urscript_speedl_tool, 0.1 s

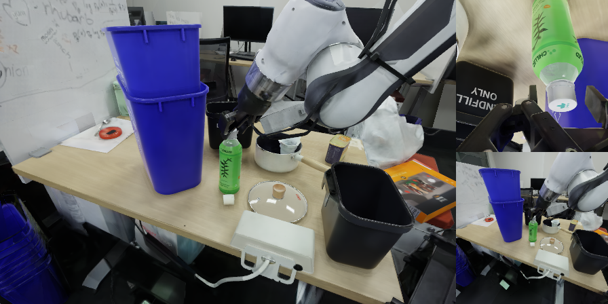R 20 269 530, -34 85 41, -77 0 -63, 56. Camera 469, 1 53 85, 100 -3 0

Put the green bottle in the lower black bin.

speedl(in_tool([0.002, 0.001, -0.002, 0.00, 0.00, 0.00]), a=5)
rq_move(105)
